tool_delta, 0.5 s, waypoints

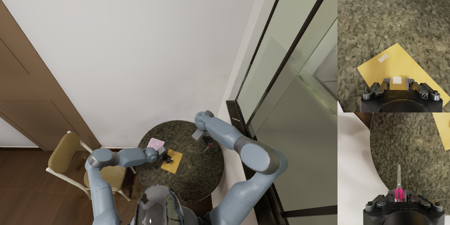R 251 914 529, 27 96 4, -65 15 74, 21. L -5 1204 572, 49 83 27, 49 -1 -87, 33. Camera 1224, -2 74 68, 100 2 0

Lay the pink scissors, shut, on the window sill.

R382443448504493495479 L419553401510493484501
